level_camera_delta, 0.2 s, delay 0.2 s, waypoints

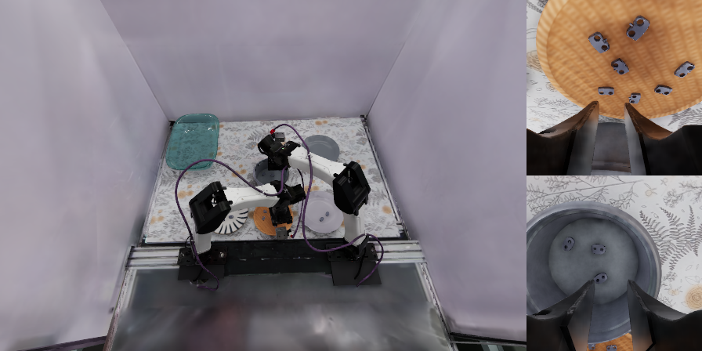R 43 829 544, -1 82 58, 100 -1 2, 32. L 44 894 357, 4 100 2, -99 4 -17, 26. Camera 941, -2 86 51, 100 2 0

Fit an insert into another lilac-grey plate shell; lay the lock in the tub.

R567475480501483499501 L511510510499498501499
